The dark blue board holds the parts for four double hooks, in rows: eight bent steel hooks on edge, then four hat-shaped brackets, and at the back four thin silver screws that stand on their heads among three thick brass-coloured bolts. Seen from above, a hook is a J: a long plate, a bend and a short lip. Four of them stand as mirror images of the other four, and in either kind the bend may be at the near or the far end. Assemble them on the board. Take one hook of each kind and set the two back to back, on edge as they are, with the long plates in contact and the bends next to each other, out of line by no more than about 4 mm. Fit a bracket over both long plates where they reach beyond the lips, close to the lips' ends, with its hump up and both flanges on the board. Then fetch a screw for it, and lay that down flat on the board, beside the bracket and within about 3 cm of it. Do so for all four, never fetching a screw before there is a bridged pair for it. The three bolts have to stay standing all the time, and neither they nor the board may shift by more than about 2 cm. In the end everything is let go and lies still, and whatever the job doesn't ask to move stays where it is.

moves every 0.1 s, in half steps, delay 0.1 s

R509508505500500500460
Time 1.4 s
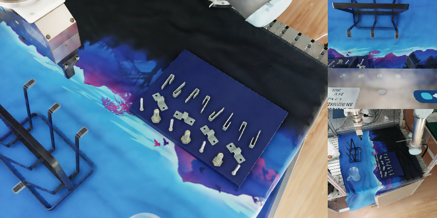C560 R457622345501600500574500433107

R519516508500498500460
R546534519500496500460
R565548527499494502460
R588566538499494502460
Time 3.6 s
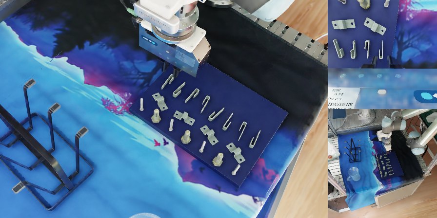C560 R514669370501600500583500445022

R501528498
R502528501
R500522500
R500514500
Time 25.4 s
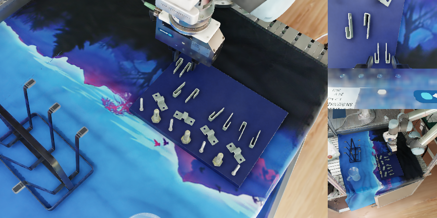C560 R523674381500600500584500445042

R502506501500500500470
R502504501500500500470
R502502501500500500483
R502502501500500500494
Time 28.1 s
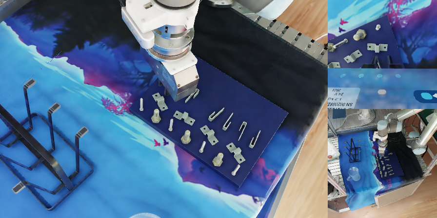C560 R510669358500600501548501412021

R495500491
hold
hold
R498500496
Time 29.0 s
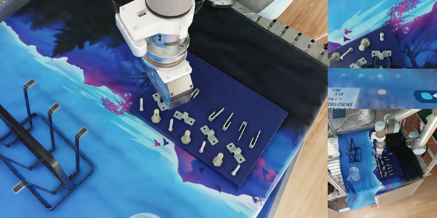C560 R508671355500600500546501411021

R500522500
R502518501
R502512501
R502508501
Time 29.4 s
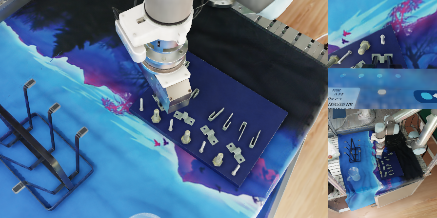C560 R508674355499600500546501411021

R502504501500500500486
R502502501500500500486
R502502501500500500495
hold
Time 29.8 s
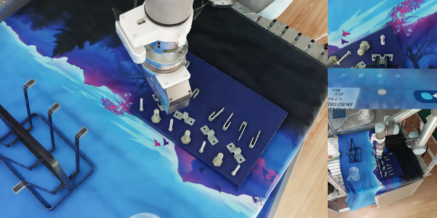C560 R508674355499600500546500411011

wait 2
R502494501
R502488501
R502480501
R498474499
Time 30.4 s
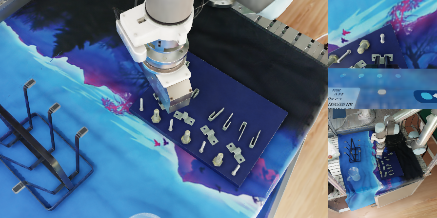C560 R508673355500600500546501411011

R505476509498494499500
R512482520498486499500
R528492551500466500500
R540498574502450501500
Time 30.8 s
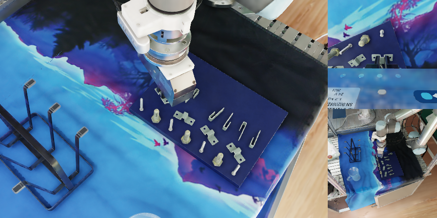C560 R510669358500600500554500416011

R546498589500440500500
R546498589500440500500
R535498567500456500500
R523500545500470500500
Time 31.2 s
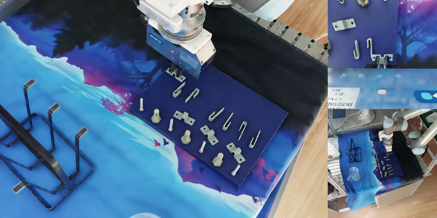C560 R519669374500600500581500441011

R508500519500488500500
R504500508
hold
hold
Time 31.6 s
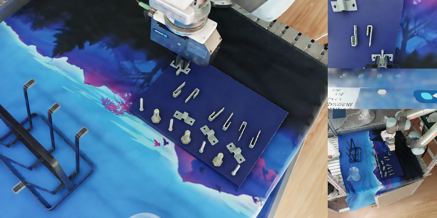C560 R520669376500600500584500446011

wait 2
R499504502
R499506502
R499508502
R497510500
R497510500
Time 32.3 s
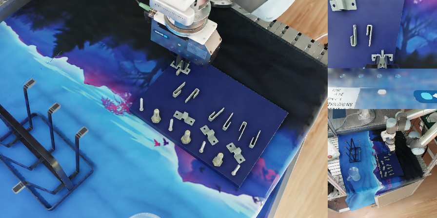C560 R520670377500600500584500446011

R497510500
R500510500
R498512499
R498510499
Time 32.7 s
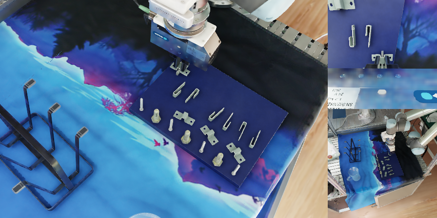C560 R520672377500600500584500446011

R498510499
R499506502500500500510
R499506502500500500510
R500502500500500500507
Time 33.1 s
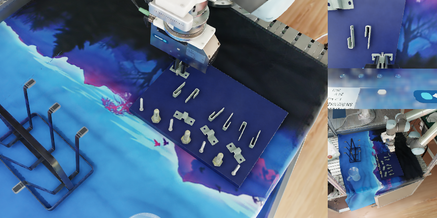C560 R520673377500600500584500446018

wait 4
R498494499
R498488499
R500482500
R500478500
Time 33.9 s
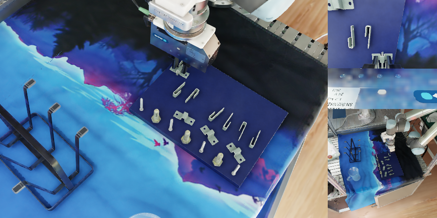C560 R520673376500600500584500446019

R498482490500504500500
R494486479500508500500
R490494453500518500500
R483496432500526500500
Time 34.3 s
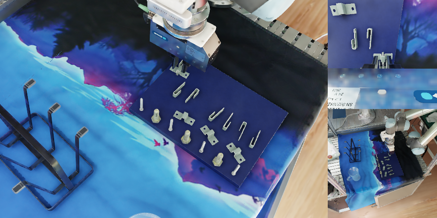C560 R519670374500600500582500442019

R485500439500524500500
R490500458500516500500
R498500483
R499500492
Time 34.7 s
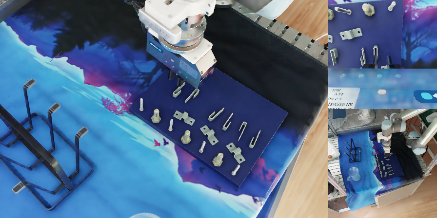C560 R517670365500600500574500432019

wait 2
R503500497
R502500494
R504500485
R505498478
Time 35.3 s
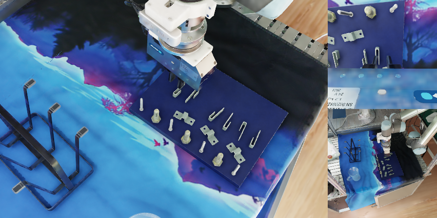C560 R517670364500600500573500432019

R505504481
R504510488
R502520494
R504526498
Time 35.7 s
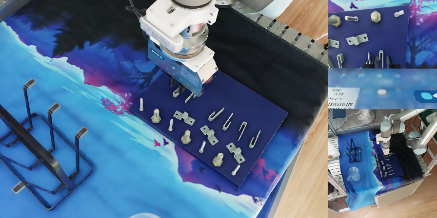C560 R518671361500600500573500432019

R503526500
R502520501
R502512501
R502508501
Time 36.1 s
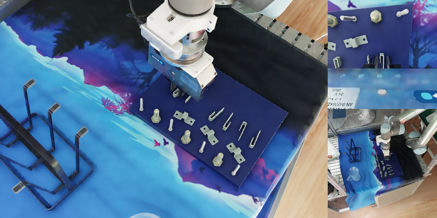C560 R518675361500600500573500432019

R500504500500500500488
R500502500500500500488
R502500501500500500495
hold
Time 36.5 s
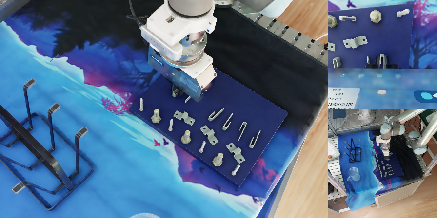C560 R518675360500600500573500432009

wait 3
R500494500
R500488500
R500478497
R500470497
R510474498
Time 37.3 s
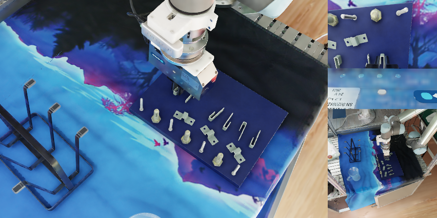C560 R518673361500600500573500432009

R520480501500498500500
R550490502500494500500
R571494504500490500500
R587500504500488500500
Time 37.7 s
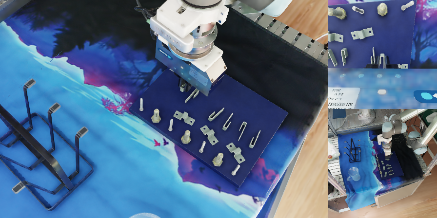C560 R526669361500600500576500434009

R587500507500490500500
R566500505500492500500
R544500503
R518500500
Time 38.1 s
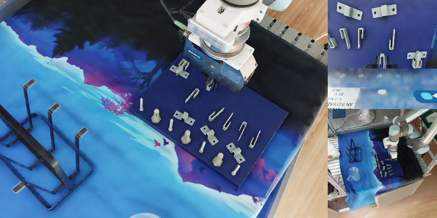C560 R538670362500600500579500438009

R510500500
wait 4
R500504500
R498510499
R498518499
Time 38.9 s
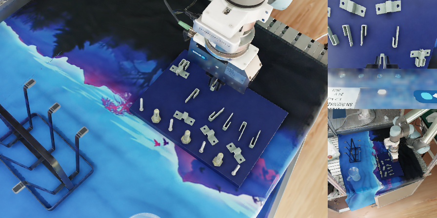C560 R540670362500600501579500439009

R498522499
R500522500
R500518500
R500512500500500500511
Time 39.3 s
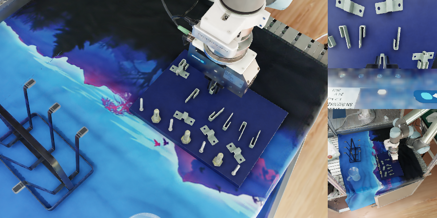C560 R540674362500600501579500439009

R498506499500500500511
R498502499500500500507
hold
hold
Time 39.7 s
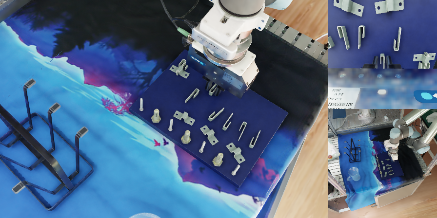C560 R540675362500600501579500439018

hold
R500494500
R500488500
R500478500
R498472499
R496474489500502500500
R495482478500506500500
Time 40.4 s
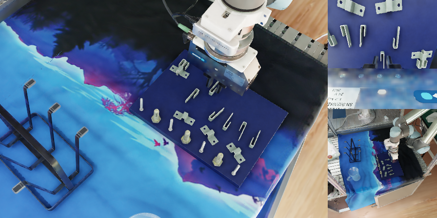C560 R540671362500600501579500439018

R491492451500518500500
R486496432500526500500
R487498437498522499500
R490498458500514500500
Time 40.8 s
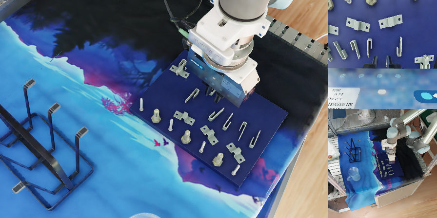C560 R537670352500600501570500429018

R497500482
R498498490
hold
hold
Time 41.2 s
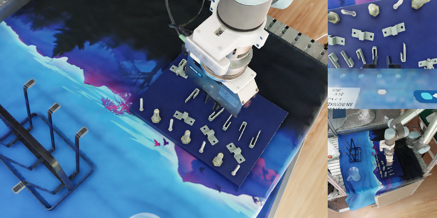C560 R537669349500600501569500427018

hold
R501498496
R502500491
R505500481
R507500475
R506504477
R505512484
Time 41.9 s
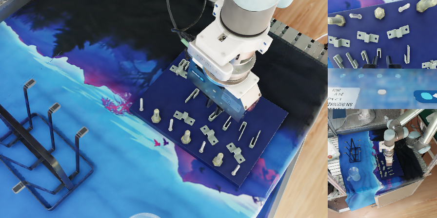C560 R538670346500600501569501427018

R502520491
R501524496
R499524502
R499520502
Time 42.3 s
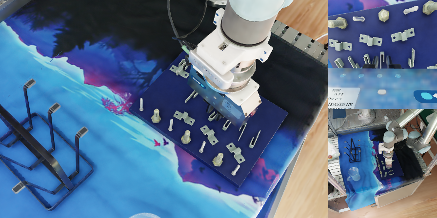C560 R538673344500600501569500427018

R500514503
R499510502
R499504502500500500489
R500502500500500500489
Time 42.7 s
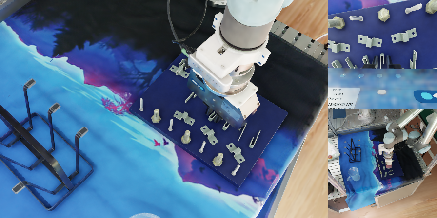C560 R538675345500600501569500427016

R500500500500500500495
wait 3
R500494500
R500488500
R500478500
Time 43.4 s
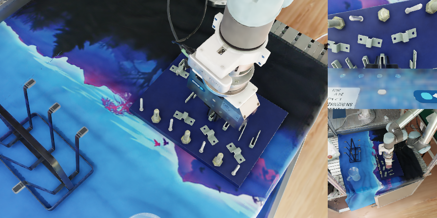C560 R538674345500600501569501427009

R500472500
R497474510497498500500
R496480520497496500500
R491490549500490500500
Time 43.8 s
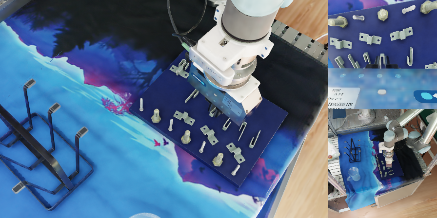C560 R538670346500600500569500428009

R489498571501484498500
R486500587500482500500
R486500587500482500500
R491500565500486500500
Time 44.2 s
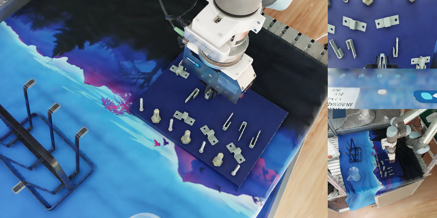C560 R536670358500600500576500435009

R490500544500490500500
R496500517
R499500507
hold
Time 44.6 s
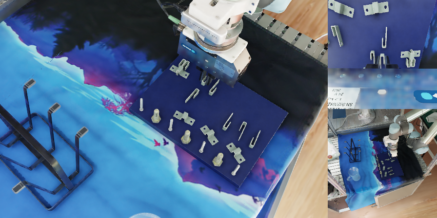C560 R535670366500600500579500439009

hold
R502506501
R502512504
R500518503
R500522500
R498520499
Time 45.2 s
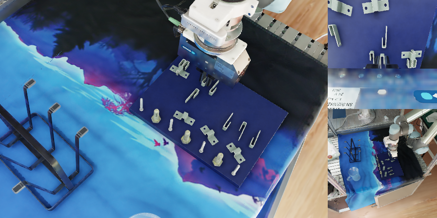C560 R535672366500600500579500439009

R500518500
R500510500500500500507
R500508500500500500507
R500502500500500500505
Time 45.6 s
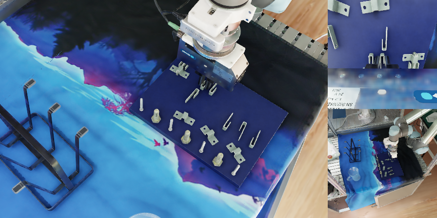C560 R535675366500600500579500439012

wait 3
R500496500
R500490500
R500482500
R498478499
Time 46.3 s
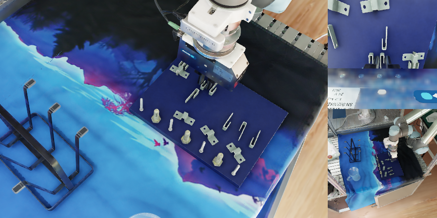C560 R535674366500600500579500439015

R505482494500500500529
R510488490500500500529
R514496489500500500516
R513498490
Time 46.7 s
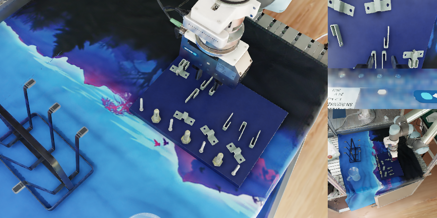C560 R536671365500600500579500439042

R508500494
R502498494
hold
hold
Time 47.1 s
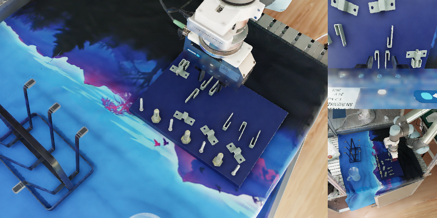C560 R537671364500600500579500439043

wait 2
R500504500
R500510500
R502518501
R502522501
R502518501
R500514503
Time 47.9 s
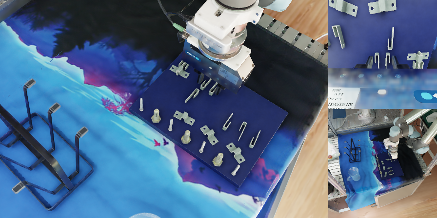C560 R537674364500600500579500439043

R500506503500500500470
R500504503500500500470
R500500500500500500483
R500502500500500500494
